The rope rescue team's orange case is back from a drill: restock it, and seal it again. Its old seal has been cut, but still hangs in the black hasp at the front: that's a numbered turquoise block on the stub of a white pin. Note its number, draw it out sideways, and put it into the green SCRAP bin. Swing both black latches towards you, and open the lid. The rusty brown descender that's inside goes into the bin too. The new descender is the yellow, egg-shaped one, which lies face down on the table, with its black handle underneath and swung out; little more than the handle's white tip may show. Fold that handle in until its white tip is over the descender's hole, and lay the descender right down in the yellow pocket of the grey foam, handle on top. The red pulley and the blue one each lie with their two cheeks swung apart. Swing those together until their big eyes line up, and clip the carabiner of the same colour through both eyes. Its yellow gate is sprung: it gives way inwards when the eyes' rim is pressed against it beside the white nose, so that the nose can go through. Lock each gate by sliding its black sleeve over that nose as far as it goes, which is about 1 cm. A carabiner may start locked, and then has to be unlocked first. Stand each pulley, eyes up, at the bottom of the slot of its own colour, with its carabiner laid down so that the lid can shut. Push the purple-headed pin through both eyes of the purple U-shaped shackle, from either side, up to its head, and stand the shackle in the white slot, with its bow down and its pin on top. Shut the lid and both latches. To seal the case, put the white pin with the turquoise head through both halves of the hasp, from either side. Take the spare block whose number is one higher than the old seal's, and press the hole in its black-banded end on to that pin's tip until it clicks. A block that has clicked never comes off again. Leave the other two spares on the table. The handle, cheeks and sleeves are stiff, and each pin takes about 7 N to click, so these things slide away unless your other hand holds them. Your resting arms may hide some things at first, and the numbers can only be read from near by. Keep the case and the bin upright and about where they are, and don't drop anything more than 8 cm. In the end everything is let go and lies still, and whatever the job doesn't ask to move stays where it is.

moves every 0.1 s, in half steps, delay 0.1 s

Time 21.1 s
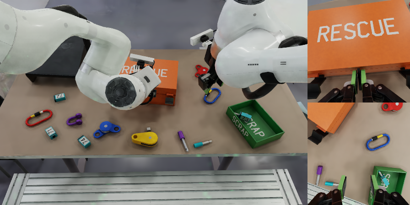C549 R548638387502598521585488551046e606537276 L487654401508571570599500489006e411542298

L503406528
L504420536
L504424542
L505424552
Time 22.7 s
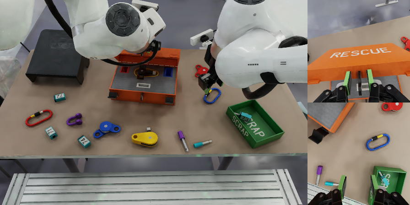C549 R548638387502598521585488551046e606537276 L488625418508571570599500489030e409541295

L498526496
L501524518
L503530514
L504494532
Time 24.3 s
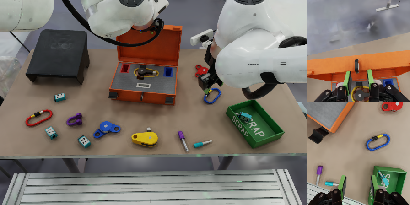C549 R548638387502598521585488551046e606537276 L491621447508571570599500489030e413549315

L503502520
L505504526
L505506522
L503502516
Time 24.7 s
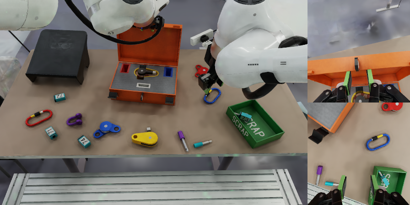C549 R548638387502598521585488551046e606537276 L492622451508571570599500489030e414552318

L501500514
L501502516
L503504516
L503504512
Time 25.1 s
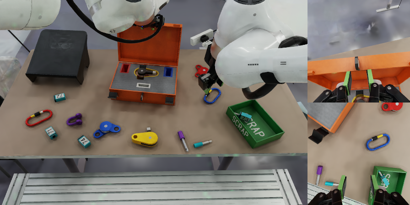C549 R548638387502598521585488551046e606537276 L492622454508571570599500489030e414553320

L502502506
hold
hold
hold
hold
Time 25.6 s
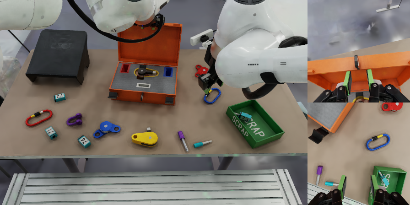C549 R548638387502598521585488551046e606537276 L492622455508571570599500489030e415554321

hold
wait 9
L495482478
L488464457
L467470440
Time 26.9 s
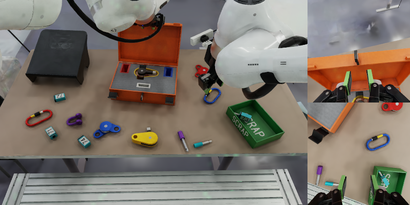C549 R548638387502598521585488551046e606537276 L492620453508571570599500489030e414552319

L449492439500500502500
L445510447498502502500
L449504449496506508500
L449498445495510514500
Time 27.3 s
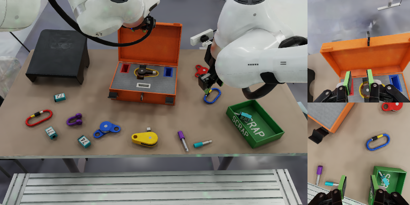C549 R548638387502598521585488551046e606537277 L481618441506572569599504487030e409545306

L449500443495510514500
R477506517496490498500 L447504443495510512500
R454514536494480496500 L449502445493510512500
R437518549492476496500 L449502445493510514500
